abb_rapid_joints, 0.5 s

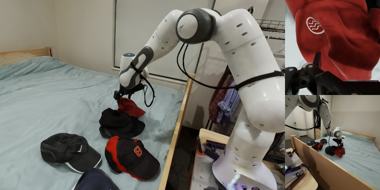R joints -12 39 -8 -104 -7 156 14, 663 -249 103, 18 -20 -96, 43 90 -10, 88. Camera 199 529 570, 35 -84 -41, -90 -42 9
MoveAbsJ [-12.2,38.7,-7.8,-104.2,-6.9,156.2,14.1], vmax, fine, tool0;
g_MoveTo 87.7;

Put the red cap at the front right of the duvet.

MoveAbsJ [-12.0,39.3,-8.0,-103.7,-7.0,156.9,14.9], vmax, fine, tool0;
g_MoveTo 83.9;
